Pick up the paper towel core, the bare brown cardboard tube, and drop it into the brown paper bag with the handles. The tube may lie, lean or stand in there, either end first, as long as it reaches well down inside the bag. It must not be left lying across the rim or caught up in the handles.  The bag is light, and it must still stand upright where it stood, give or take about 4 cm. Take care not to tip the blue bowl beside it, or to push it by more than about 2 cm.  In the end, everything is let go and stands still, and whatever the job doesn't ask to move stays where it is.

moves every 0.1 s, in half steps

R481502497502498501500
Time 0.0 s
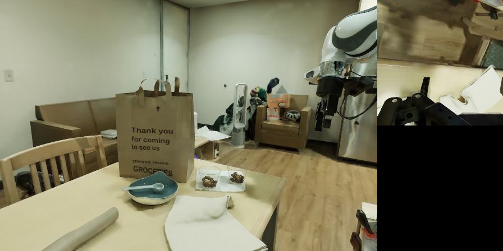C512 R605549444479594472475467409088e682455365

R463502493502496501500
R428506487503492504500
R399508483504490506500
R366512478505486507500
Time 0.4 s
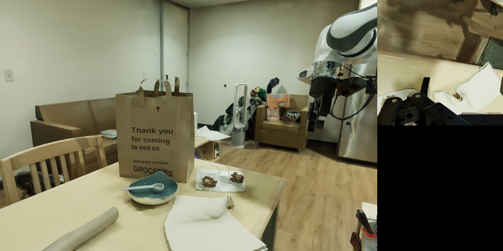C512 R596550442478594473481469407088e681454368

R343516475505484507500
R330518473507482508500
R325518475507480508500
R324516481508480506500
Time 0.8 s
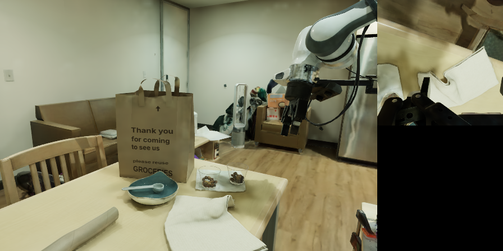C512 R572552435476593474492471405088e672450377

R322516485507478508500
R320518488509476509500
R319522490509474509500
R318524492509474509500
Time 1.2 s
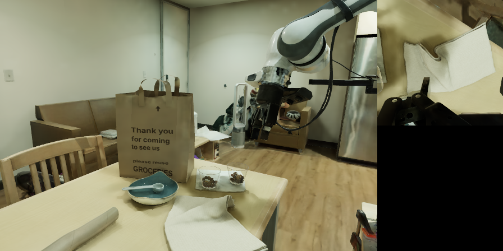C512 R547555430474593475504475403088e655447384

R315526490511472510500
R312528491511470510500
R310532490513470511500
R310534490512468513500
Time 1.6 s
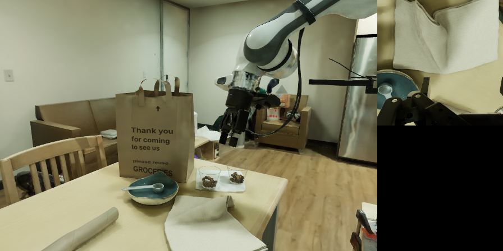C512 R523558425473593475519480404088e634448386

R309536489513468513500
R309540489513466513500
R307542488514466516500
R307544488514464516500
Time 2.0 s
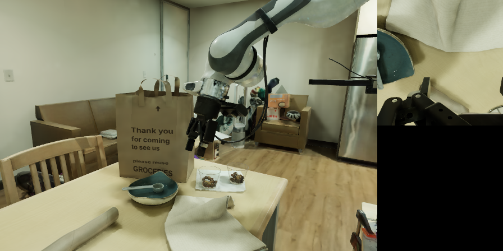C512 R498564421471593476535487407088e613454385

R305548487513462518500
R306552486515460519500
R305556487514456521500
R307564488515454523500
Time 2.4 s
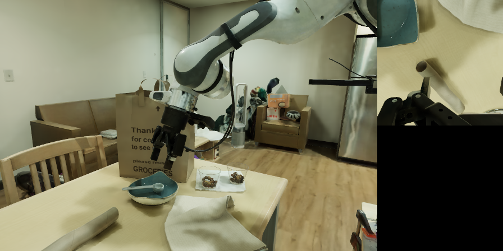C512 R477570417470593477552496414088e596464385

R308572491514450525500
R324576494516450526500
R338576497516450526500
R366568500513456524500
